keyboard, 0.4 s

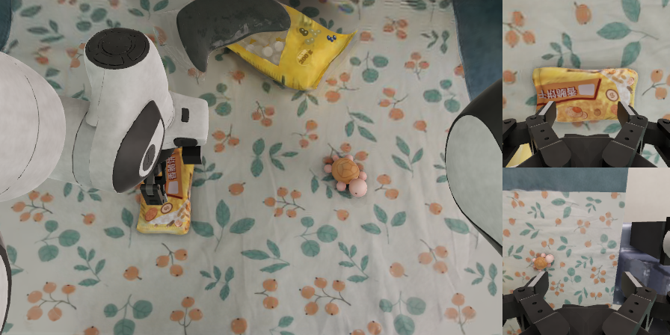R 252 544 239, 0 100 2, 1 2 -100, 85. L -146 802 373, 0 100 -1, 0 -1 -100, 73. Camera 870, 0 90 43, 100 0 0

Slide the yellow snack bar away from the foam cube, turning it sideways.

L> f2
